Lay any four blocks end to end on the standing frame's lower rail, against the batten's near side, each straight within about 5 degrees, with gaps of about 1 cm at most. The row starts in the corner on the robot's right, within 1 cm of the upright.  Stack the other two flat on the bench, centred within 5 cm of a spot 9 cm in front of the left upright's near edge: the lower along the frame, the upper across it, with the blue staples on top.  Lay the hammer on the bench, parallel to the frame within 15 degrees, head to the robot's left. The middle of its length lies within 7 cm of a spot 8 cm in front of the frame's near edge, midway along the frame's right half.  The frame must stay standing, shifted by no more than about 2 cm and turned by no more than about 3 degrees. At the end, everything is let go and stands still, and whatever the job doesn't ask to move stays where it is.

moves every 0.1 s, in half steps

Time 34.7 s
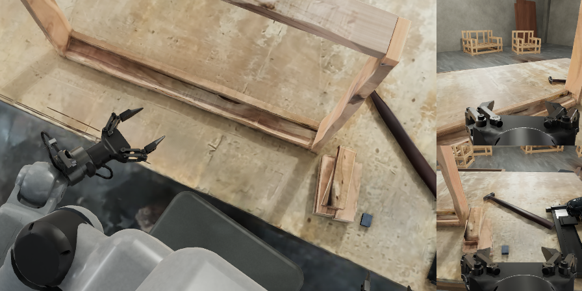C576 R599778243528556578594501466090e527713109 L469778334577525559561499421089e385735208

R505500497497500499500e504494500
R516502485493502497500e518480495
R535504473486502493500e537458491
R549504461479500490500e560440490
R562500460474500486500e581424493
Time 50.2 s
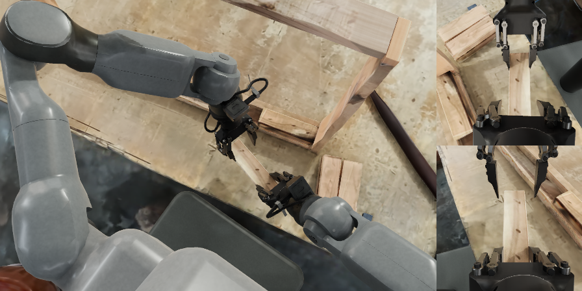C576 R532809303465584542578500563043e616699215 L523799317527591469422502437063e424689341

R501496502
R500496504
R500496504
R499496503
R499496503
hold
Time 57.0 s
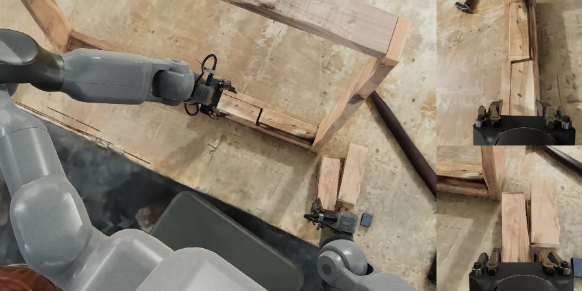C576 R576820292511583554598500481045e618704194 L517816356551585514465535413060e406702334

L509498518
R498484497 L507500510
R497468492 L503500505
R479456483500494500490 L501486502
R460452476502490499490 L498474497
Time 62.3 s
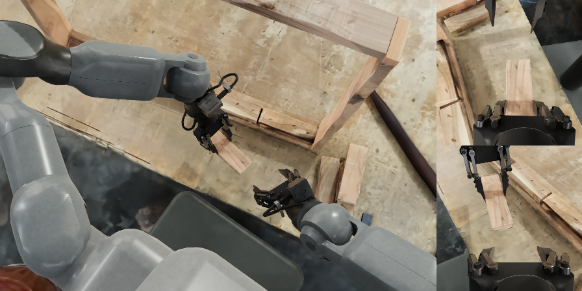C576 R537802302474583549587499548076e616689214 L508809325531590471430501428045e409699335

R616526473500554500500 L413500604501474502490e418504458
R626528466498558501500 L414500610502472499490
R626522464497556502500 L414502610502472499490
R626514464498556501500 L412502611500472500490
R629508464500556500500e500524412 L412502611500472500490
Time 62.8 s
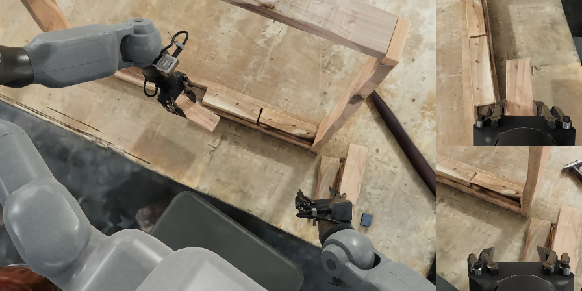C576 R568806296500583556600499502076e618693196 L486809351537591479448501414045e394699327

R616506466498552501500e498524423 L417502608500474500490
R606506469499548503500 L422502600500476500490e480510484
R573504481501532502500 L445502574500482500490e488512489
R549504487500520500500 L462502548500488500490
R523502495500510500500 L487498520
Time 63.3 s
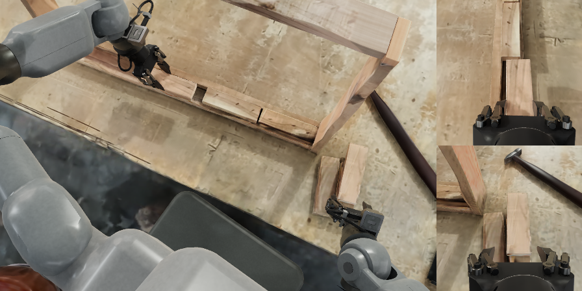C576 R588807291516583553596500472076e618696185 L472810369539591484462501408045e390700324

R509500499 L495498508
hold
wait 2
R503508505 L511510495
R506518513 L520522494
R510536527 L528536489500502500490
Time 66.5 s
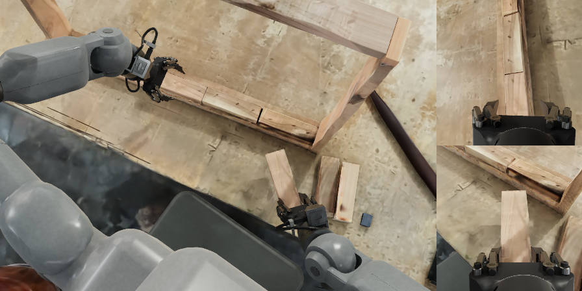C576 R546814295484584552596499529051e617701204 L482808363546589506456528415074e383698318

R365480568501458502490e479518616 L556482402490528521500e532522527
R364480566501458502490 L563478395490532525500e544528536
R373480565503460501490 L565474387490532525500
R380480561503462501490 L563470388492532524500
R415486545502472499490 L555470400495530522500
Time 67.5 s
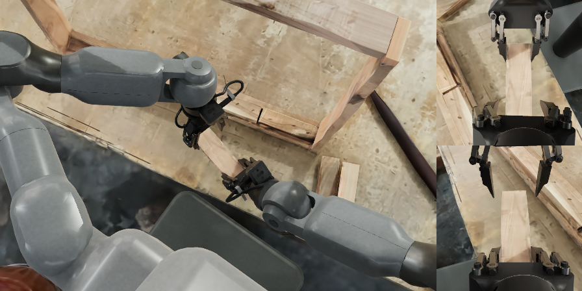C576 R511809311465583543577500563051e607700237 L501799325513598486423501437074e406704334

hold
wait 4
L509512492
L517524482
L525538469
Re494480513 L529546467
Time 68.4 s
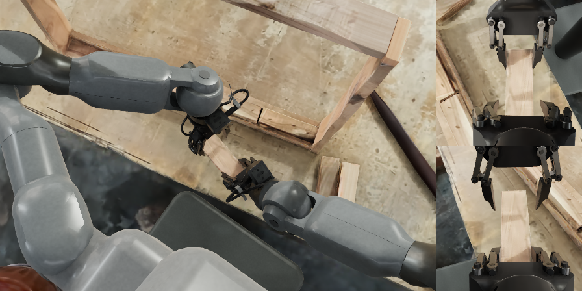C576 R511809311465583543578500563051e607699238 L505804321513598486423501437074e410706335

Re492476517 L523542473
L512534482
L504520495500498500460
L501510497500500500460
L501504502500500500460
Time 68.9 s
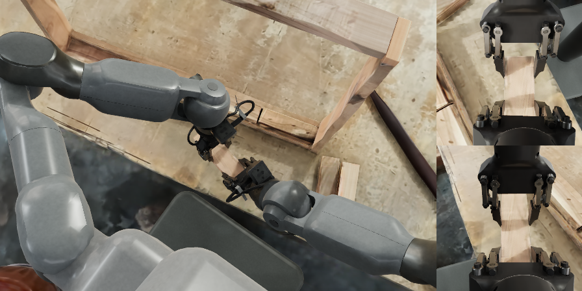C576 R512809311465583543577500563051e606697239 L507810318513598486423501437050e414709336

Re495488510 L501502502500500500460
Re495490508 L501502502500500500460
L501502502500500500460
R498500501500500500526
R498500501500500500526
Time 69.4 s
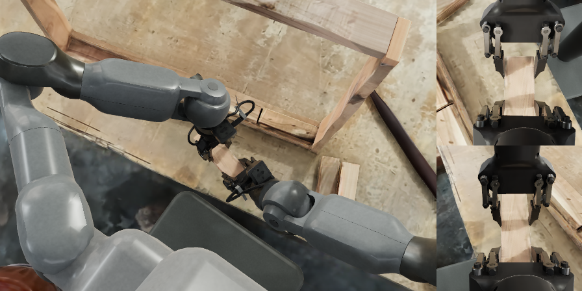C576 R511809311465583543577500563060e606696240 L507810318513598486423501437050e414709336

R498500501500500500523
R502502499500500500508
hold
hold
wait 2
R506486494
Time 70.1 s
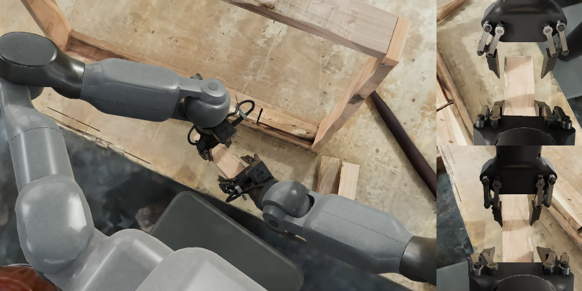C576 R511809311465583543577500563075e606695239 L507810319513598486423501437050e414709336

R511474491
R525460479500506500500 L488498508500498500490
R536452472500510500500 L478498517500494500490
R559478462500522500500 L449496543500488500490
R578506459502532499500e532502427 L429494560500484500490
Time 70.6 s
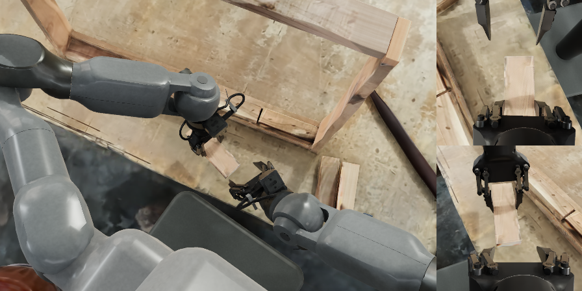C576 R521801306470583547584499555075e611691228 L500810324514598486426501433050e407707333

R599532439498542501500e536522408 L409494580500480500490
R608540428497548502500 L404496588500478500490
R616538422497552502500 L399498594501478502490
R615532421498550501500 L400498593501478502490
R615526421498550501500 L402500595500478500490
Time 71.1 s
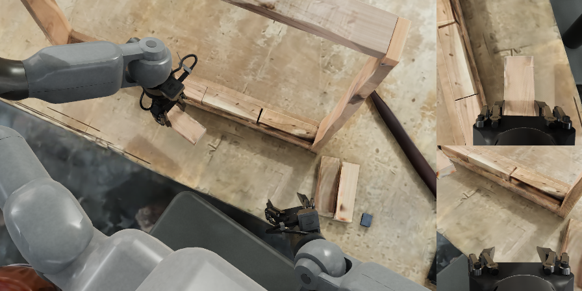C576 R548809290491583556599499517075e618696204 L477810345516598489438501422050e390702324

R617524420497550502500e504520366 L400500596500478500490e457496463
R610520427498546501500e497516373 L398502597501478502490e466500470
R604516433498544501500 L398502597501478502490
R573512451498532501500 L398504597499478503490
R548508464497520499500 L397502598500478500490
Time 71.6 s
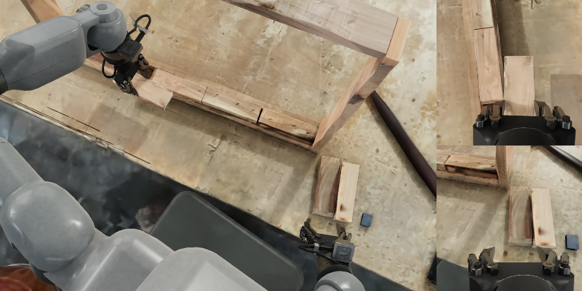C576 R571812276509583555599500483075e617698180 L454810368518598491451501413050e383700318

R521506481499510498500 L404502591500480500490
R507504493 L406502582501480502490
R498502497 L435500558501486502490
Re497502492 L460500538500490500490
L485500517
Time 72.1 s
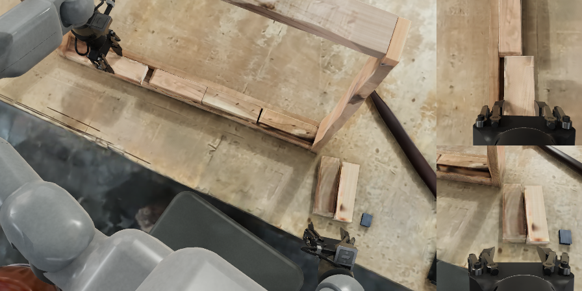C576 R573813275512583554598499480075e617698178 L438811383518598494462501408050e383700318

L493498507
hold
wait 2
R502516503 L503510498
R504534509 L506524498
R505556516498498501500 L511536495
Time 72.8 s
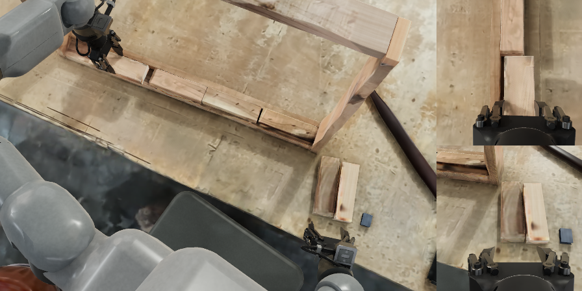C576 R574817276512583554598499480075e617700181 L439813383519598494462502407050e384701319

R506570520 L510540493
R509552532 L508532495
R507530543 L504524495
R506508561 L502514499501500502514
R507502562e498514534 L499508498499500503506
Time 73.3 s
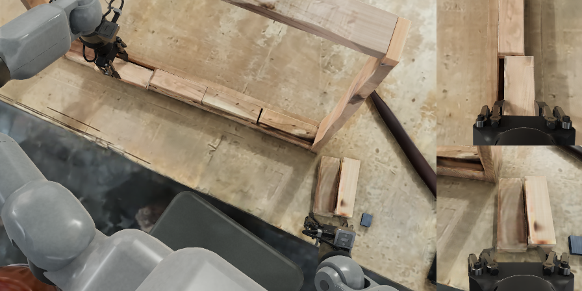C576 R576826285511584553598499480075e618704192 L441819382518598494462501408054e386703320

R506498558e499512527 L497504499
R507498548 L496502500
R496500524501498502460 L494496502512498497500
R488498508503498501460 L496492500523500492500
R491498501500500500460 L495488492528500489500
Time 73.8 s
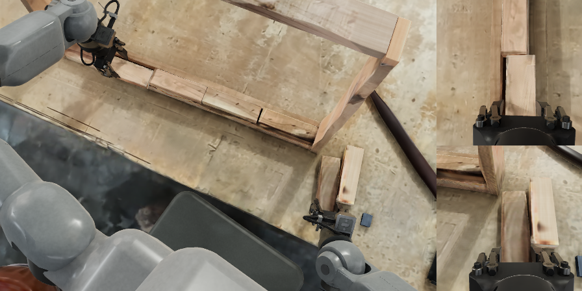C576 R577825292511583554598500481050e617706196 L441818383522597505463514408056e382700316

R494502499500500500460 L500488488532502487500
R496502500500500500460 L499492491530502488506
R497502499500500500460 L501494494525502491506
L507498503514502496511
L506500513504500500508
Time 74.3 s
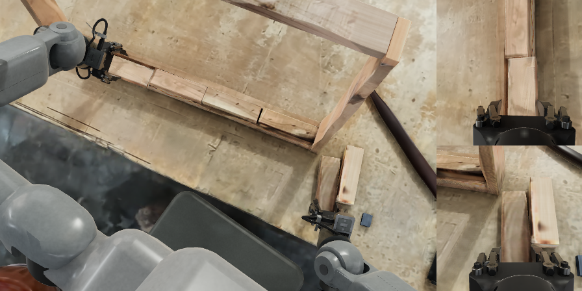C576 R576825292511583554598499481050e617706196 L442816384531592525464535413065e374695308

R495488496 L506502520500500500505
R496476493 L504500521
R486458485500496500490 L501498513
R477448479502494499490 L500498507
R442454469503488501490 L497486499
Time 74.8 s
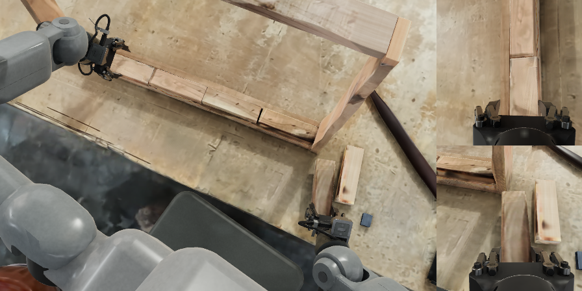C576 R571818288509583555599500485050e618704193 L443816386530592524464535413068e375696310

R417466461501482502490 L497472495
R392476472498474501490 L504460481498502501505
R383478492500468500490 L514458467497504502505
R380482535503460501490e494524568 L543468448494512502500
R387486561501456502490e490524588 L564484433489518502500
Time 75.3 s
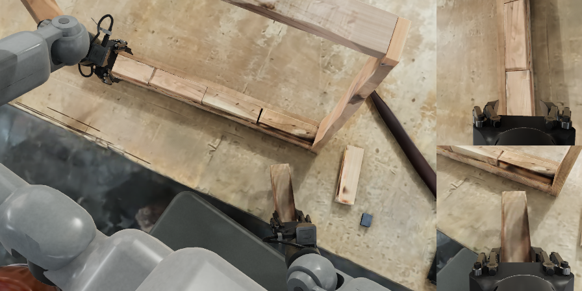C576 R545814286493584554599500512050e617705202 L447808378530593519459531414073e373694307

R398486590503458501490 L583490418486522504500
R404486598504458500490 L593490411484524505500
R399482598504454500490 L599486410486526504500
R398480592503454498490 L594486410487524506500
R402478580503458498490 L592482410487524506500
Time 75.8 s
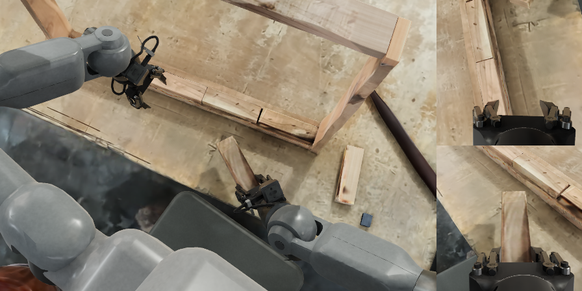C576 R519812305473584547588501548050e611706227 L469806355527596500441517421073e380699314

R405480566504460500490 L592480407487524506500e540548536
R432484546504470500490 L589480409488524508500e547556536
R459488532503482498490 L591482405485524507500
R483492518502492499490e482470535 L582482416488522508500
R493494512e489466526 L575480428493520507500
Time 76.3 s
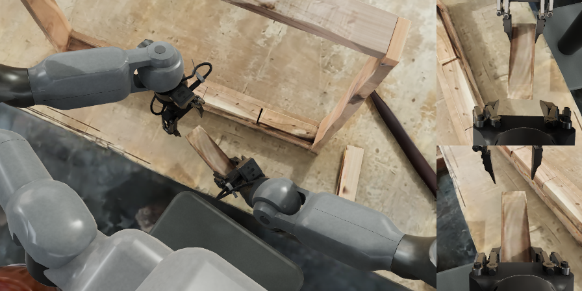C576 R506809312464583542577501563050e604702241 L490801333518597485426504433073e392710324

R504496507 L550486449496514505500
R502498503 L532492468497508502500
R500496504 L510498489
R502496503e497488507 L502500496
R502498503e497488507
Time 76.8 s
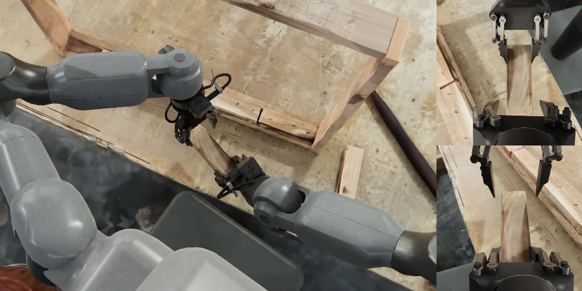C576 R507809313465583543577500563050e604699243 L496799327516597482422501437073e399713328

hold
hold
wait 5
L508512490
L517524479
L529540464
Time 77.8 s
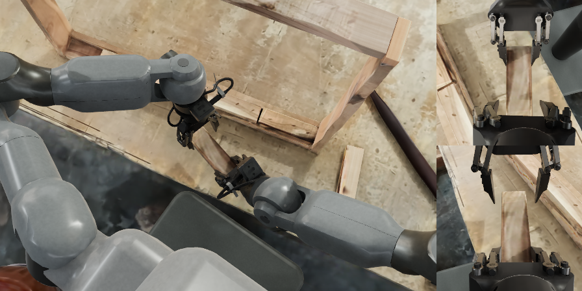C576 R507809313465583543577500564050e603698243 L497802326516597483423501437073e400714328

L532548461497498499500
Re493484512 L523542469
Re493480512 L514534481
L508520495500500500460
L502510496500500500460
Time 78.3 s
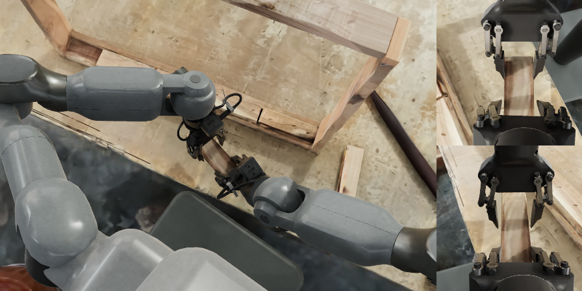C576 R507809313465583543577500564050e603696244 L502810320516597482423500436056e405719329

L503502501500500500460
L502502499500500500460
L502502499500500500460
L502502499500500500460
R498498501500500500526
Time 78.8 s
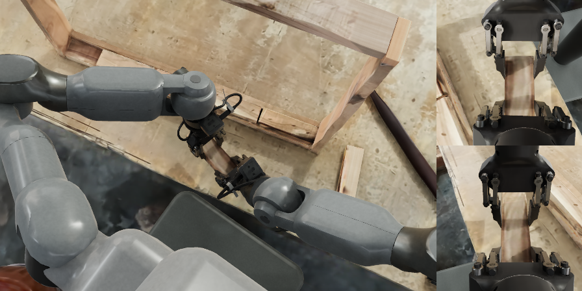C576 R507809313465583542577500564050e603696245 L502810320516597482423500436050e405719329

R498498501500500500526
R498498501500500500523
R502500499500500500508
hold
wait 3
R506488494
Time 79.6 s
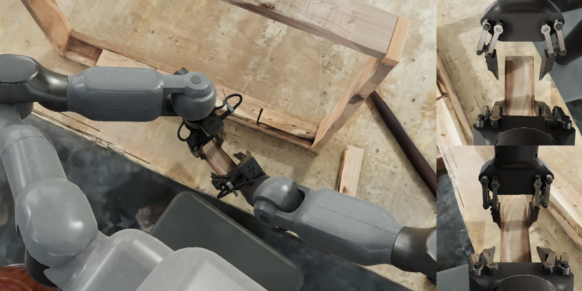C576 R507808313465583543577500564074e603695244 L502811319516597482423500436050e404719329

R510476489
R524462482500504500500 L485500507
R538452478500508500500 L471500514500496500490
R567476478500520500500 L433502529500492500490
R586502482502530499500e534496435 L405504537500490500490
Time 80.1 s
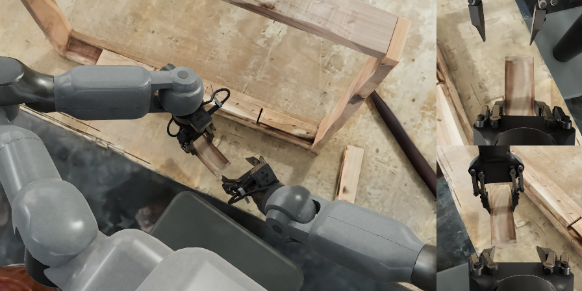C576 R516801309469583546583499556074e609691234 L494811324517597482425501434050e397715326

R610528472500540500500e537514421 L378506548501486502490
R622536464498544501500 L374504548500484500490
R633536459496546500500 L371506550498484501490
R633530459498546501500 L371506555498484501490
R633522462498546501500e524524389 L370508558501484502490
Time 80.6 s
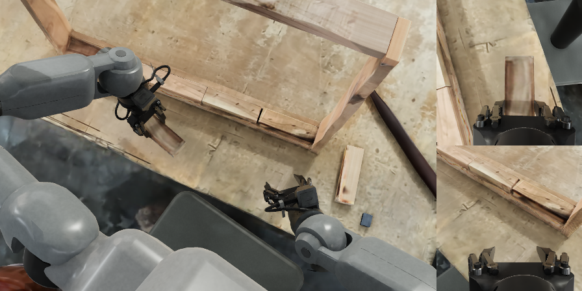C576 R547808302488583555597499522074e616693214 L463812337519597485434501425050e379701313

R634522456498546501500e518524388 L367508555501482502490
R634516461498546501500 L367508552498482501490
R635518458498546501500 L365508556499484503490
R628516462500544500500 L363508557499484503490
R618516462499540498500 L364508555499482503490
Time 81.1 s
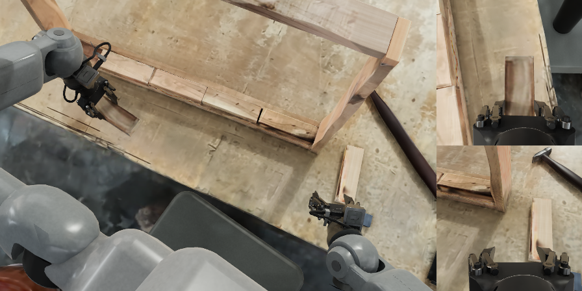C576 R579811294509583555599500484074e618696192 L431814351521597487444501417050e371690304

R582512473497528499500e496512450 L363508557501482502490
R553508482498518501500e496512464 L363508557501482502490e500476496
R523504492501508502500 L361508557499482503490e503484505
R509502496 L360506560499482503490
L369504556501484502490
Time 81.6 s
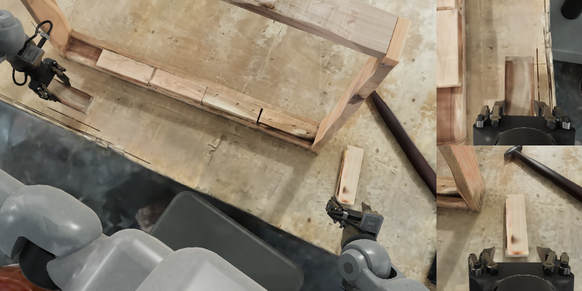C576 R588812291514583554597500474074e618697186 L399816365523597490456501410050e371688303

L381504551501484502490
L410504534499488503490
L439504523499492503490
L473502510
L489500502
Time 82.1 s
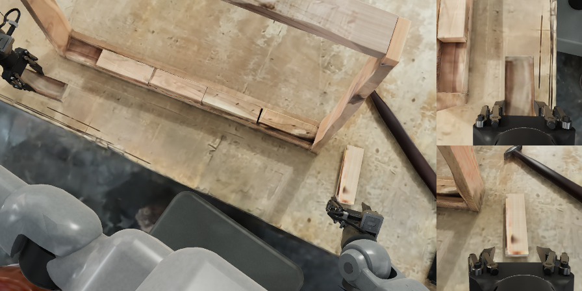C576 R588812291514583554597500474074e618698186 L383817372522597492463501407050e372691306

hold
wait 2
R503510505 L504510495
R506518513 L508522495
R509536525 L513536494
R511548538 L508540495
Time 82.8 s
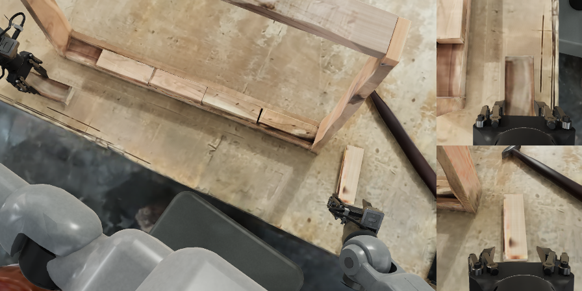C576 R590817294514583554596500473074e618699190 L386822371523597491463501407050e373693307

R507548533 L504534495
R504538524 L501524497
R500530514 L498512501500500500521
R500526512 L497506499500500500521
R497516507499500498460 L496502500501500502518
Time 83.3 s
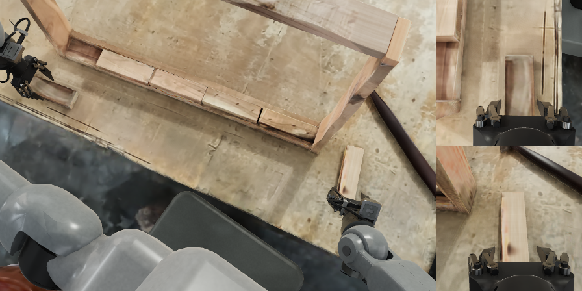C576 R592825299515583554596500474070e618703197 L386826370523597491463501407066e374696308

R495506503499500498460 L497502499500500500506
R495502503500500500460 L496484500
R497500502500500500460 L493470500
R498500501500500500460 L499456491
R498500501500500500460 L509452477501502497500
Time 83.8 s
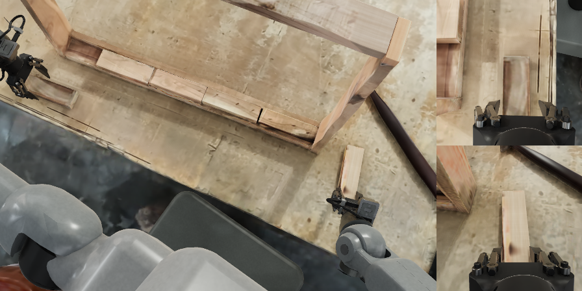C576 R592826299515583553596499473046e618704198 L385820369523597491463500407069e372691306

L530468443498506494500
L546488413496510491500
R498486497 L573496391493514490500
R497472492 L593492393493516490500
R491460482500494500490 L614486412493516490500
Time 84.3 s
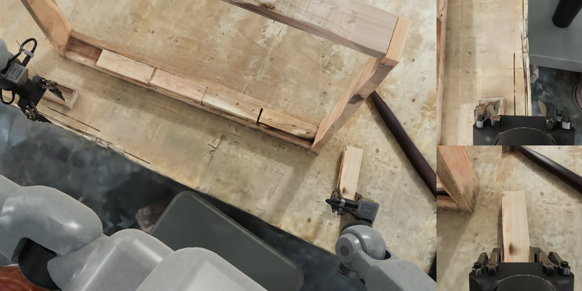C576 R590823298514584553597500475046e618702196 L401816349529595486454501411069e370679300

R484456472500490500490 L627482427495518492500e506474501
R460472450500482500490e499490436 L637476454498518494500e507492510
R440488436502474499490e496496431 L639476465498518497500
R406496444499466503490 L644476472497518495500
R387496461498460501490 L646474475498518494500
